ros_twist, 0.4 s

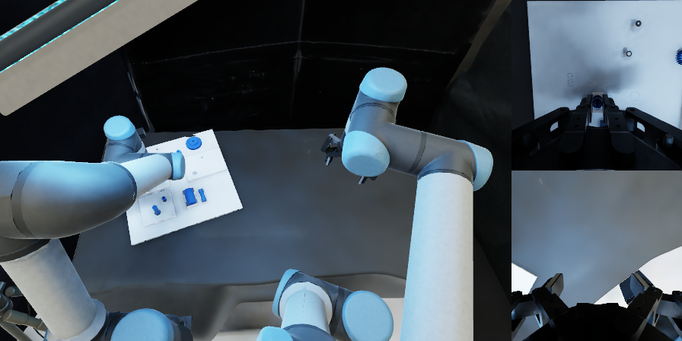R 335 -253 313, 1 1 -100, -66 -75 -1, 85. L 554 357 45, 14 4 -99, 28 -96 0, 13. Camera -81 5 982, 54 -4 -84, -7 -100 0

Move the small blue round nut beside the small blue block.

right_twist: {linear: {x: 0.000, y: 0.000, z: 0.000}, angular: {x: 0.00, y: 0.00, z: 0.00}}
right_gripper: {position: 0.085}
left_twist: {linear: {x: 0.004, y: 0.002, z: -0.003}, angular: {x: -0.06, y: 0.21, z: 0.00}}
left_gripper: {position: 0.000}
